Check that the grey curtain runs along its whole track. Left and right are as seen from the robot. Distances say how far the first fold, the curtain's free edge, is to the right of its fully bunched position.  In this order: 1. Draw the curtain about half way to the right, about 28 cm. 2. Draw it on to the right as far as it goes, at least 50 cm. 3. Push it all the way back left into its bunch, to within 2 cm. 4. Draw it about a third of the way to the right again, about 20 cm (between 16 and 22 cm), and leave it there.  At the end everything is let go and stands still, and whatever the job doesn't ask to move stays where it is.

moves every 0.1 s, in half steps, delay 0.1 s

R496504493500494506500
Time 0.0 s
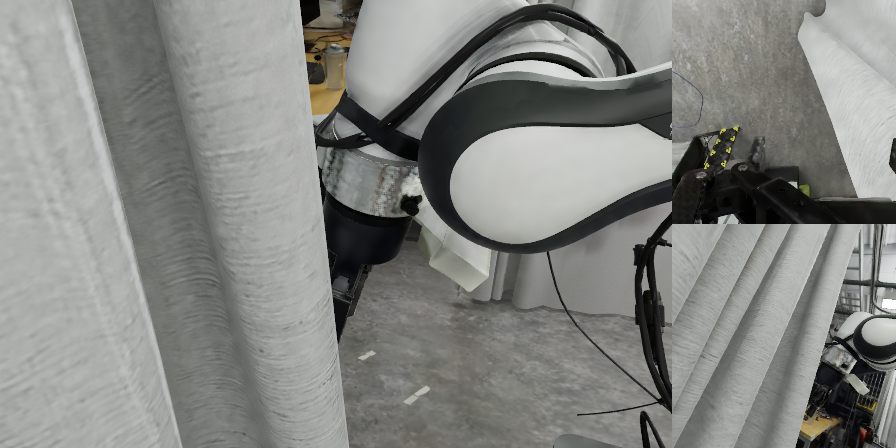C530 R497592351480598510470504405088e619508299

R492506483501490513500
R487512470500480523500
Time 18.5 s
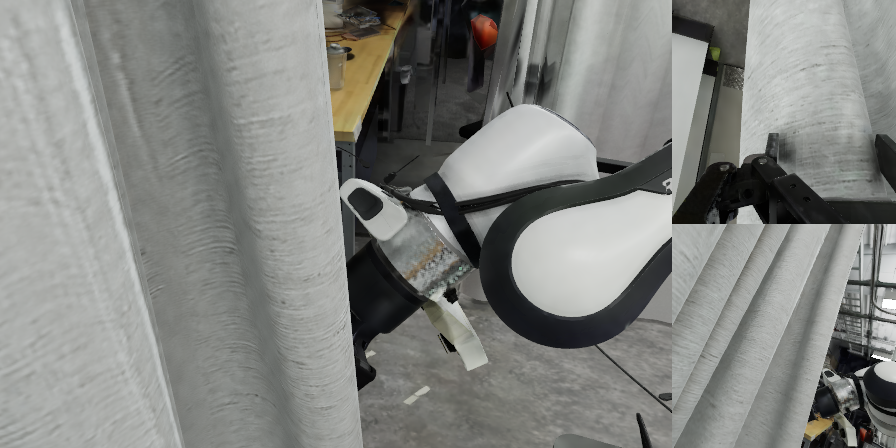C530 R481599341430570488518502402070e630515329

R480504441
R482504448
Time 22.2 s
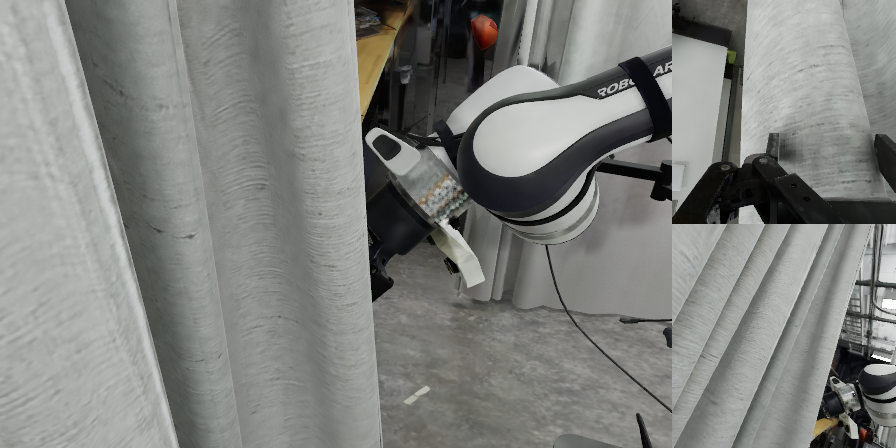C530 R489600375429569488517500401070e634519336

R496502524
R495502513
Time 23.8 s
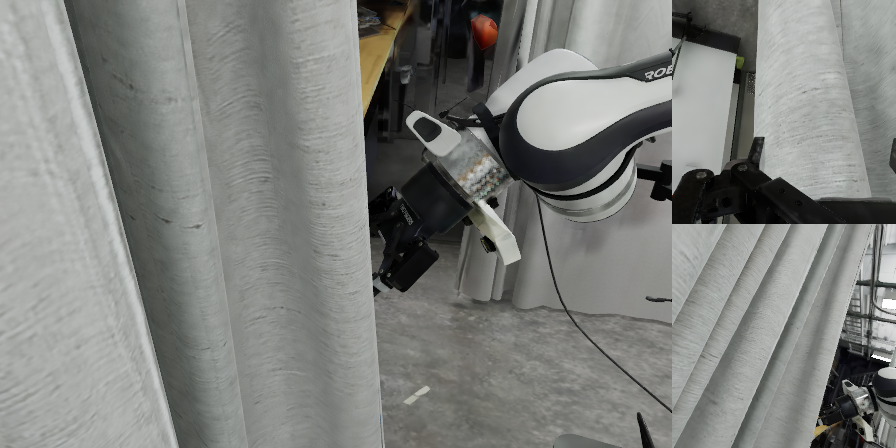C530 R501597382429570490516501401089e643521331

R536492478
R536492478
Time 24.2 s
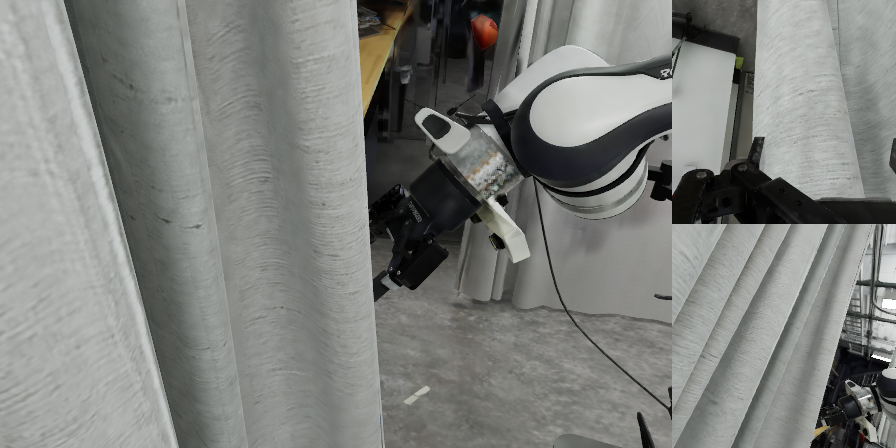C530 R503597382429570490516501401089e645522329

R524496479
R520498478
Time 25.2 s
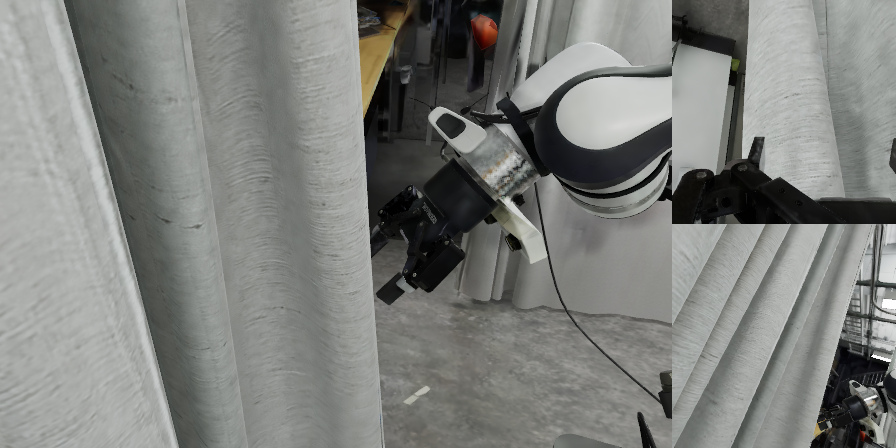C530 R507596379430570488517500401089e649524326

hold
hold
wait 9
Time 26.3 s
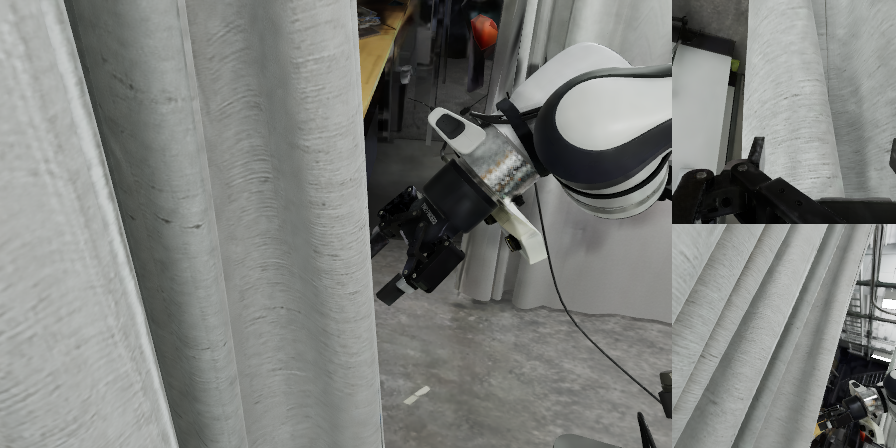C530 R507596379430570488517500401089e649524326

hold
R497498503
R497498503
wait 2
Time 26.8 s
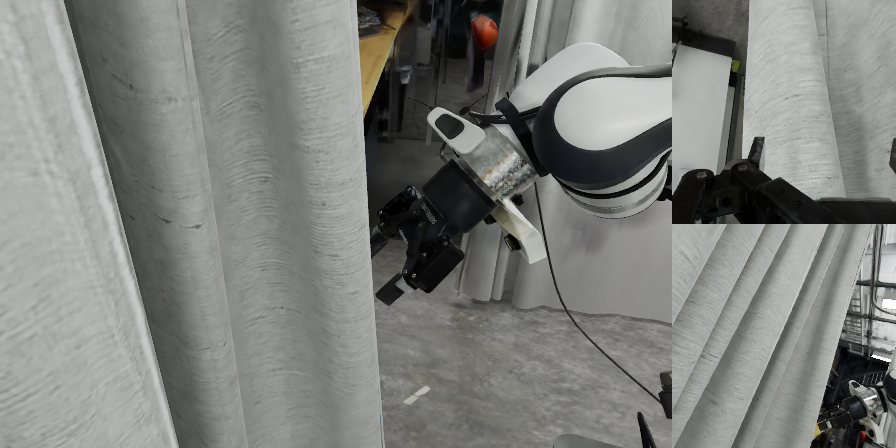C530 R507596379430571489517500401089e649524326

hold
hold
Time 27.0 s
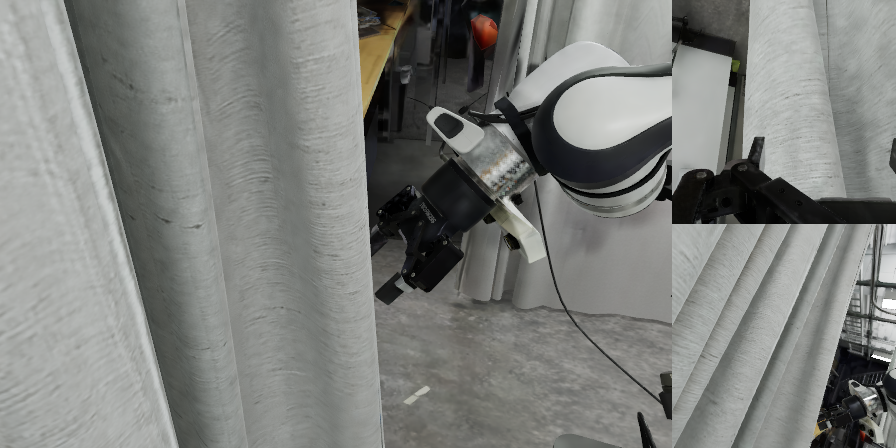C530 R506596379430571489517501401089e649524326

hold
hold
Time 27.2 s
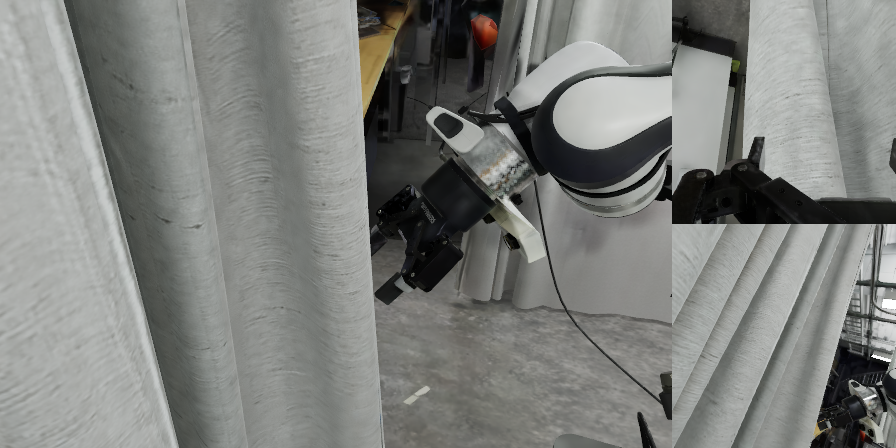C530 R506596379430571489517501401089e649524326

hold
hold
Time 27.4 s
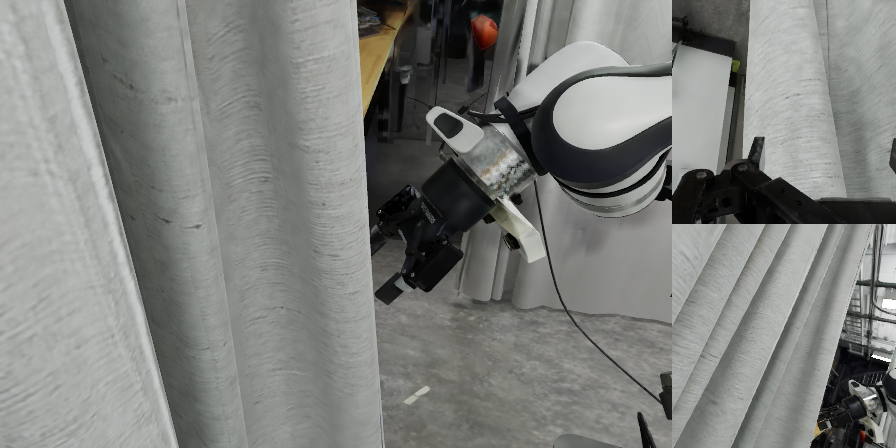C530 R506596379430571489517501401089e649524326

hold
hold
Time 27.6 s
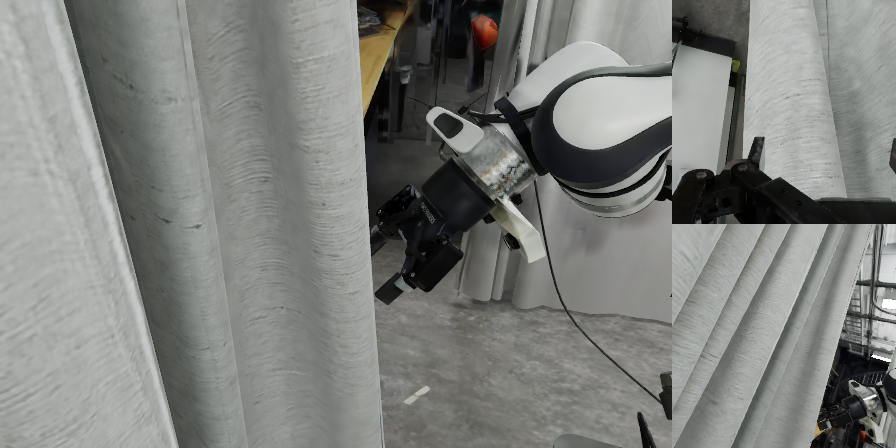C530 R506596379430571489517501401089e649524326

done
